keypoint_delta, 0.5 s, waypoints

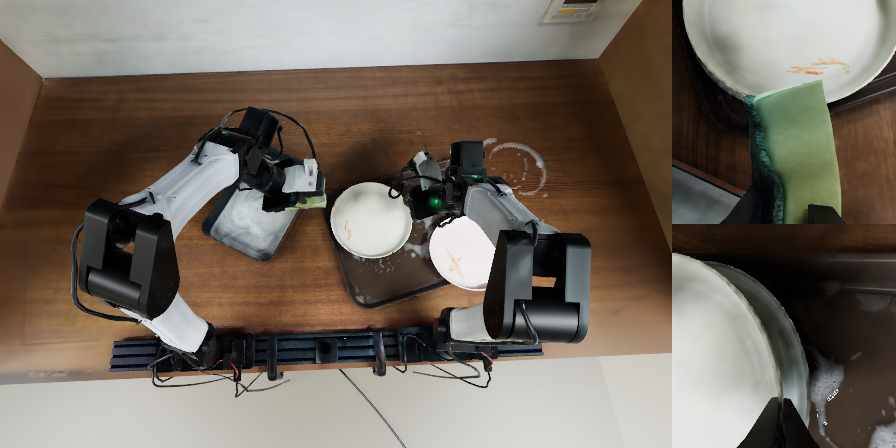R 159 781 360, -45 83 32, 86 30 42, 2. L -73 730 336, 57 82 -3, -4 -1 -100, 18. Camera 843, -1 93 36, 100 1 0

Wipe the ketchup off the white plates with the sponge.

R502510499508501513501498508 L500500500501500507500500494
